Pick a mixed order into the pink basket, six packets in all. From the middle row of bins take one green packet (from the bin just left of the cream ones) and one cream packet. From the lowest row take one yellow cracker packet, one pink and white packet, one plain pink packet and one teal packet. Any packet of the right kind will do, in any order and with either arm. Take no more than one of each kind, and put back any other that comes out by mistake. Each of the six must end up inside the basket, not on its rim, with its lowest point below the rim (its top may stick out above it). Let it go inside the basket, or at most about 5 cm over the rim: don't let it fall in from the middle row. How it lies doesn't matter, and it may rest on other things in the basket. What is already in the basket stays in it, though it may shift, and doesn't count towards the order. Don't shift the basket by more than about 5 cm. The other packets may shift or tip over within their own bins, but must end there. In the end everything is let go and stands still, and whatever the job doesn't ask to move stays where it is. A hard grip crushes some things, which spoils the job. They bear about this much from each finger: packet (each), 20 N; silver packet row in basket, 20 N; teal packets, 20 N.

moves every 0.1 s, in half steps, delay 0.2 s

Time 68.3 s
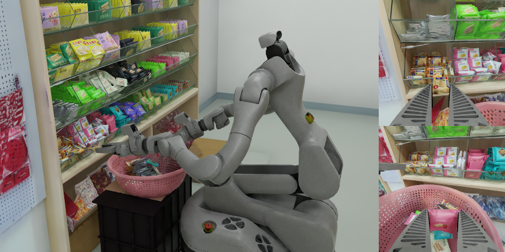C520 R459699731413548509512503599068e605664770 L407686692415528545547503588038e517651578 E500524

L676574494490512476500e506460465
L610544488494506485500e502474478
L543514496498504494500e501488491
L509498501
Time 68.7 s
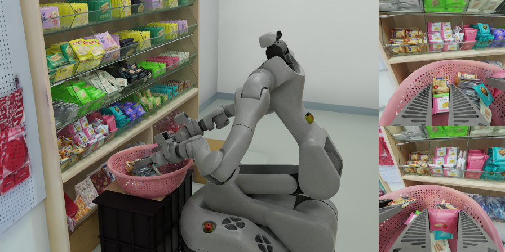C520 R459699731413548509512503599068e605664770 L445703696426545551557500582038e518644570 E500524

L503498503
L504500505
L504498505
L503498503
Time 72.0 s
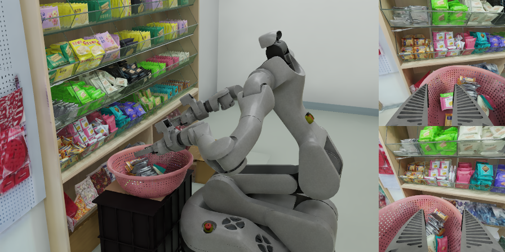C520 R465680741413548509512504599088e610660773 L447685684428546551558500581059e524626558 E500524

hold
hold
hold
hold
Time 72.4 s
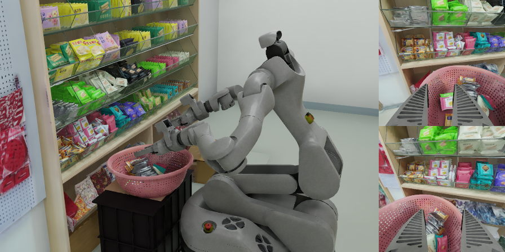C520 R465680741413548509512504599088e610660773 L447684684428546551558500581059e524626558 E500524

hold
hold
hold
hold
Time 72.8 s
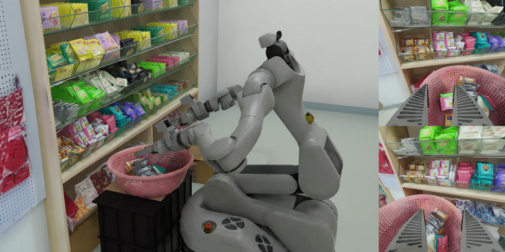C520 R465680741413548509512504599088e610660773 L447684684428546551558500581059e524626558 E500524

hold
hold
hold
hold
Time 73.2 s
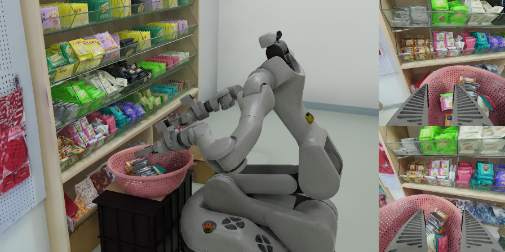C520 R465680741413548509512504599088e610660773 L447684684428546551558500581059e524626558 E500524

hold
hold
hold
hold
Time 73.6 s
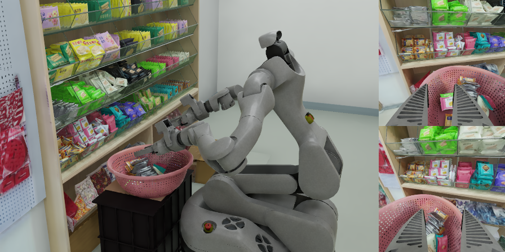C520 R465680741413548509512504599088e610660773 L447684684428546551558500581059e524626558 E500524

done
